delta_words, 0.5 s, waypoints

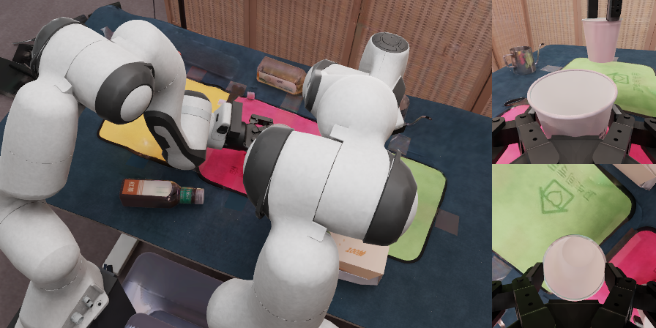R 265 1049 726, -1 100 -2, -96 -2 -29, 66. L 97 1139 789, 97 26 -5, -6 2 -100, 66. Camera 1226, 0 84 54, 100 0 0

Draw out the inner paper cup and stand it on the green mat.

R right 37 down 10 near 23 tipaway 1 cw 13 tipright 1 close 1 L left 71 up 4 away 11 tipnear 1 close 1
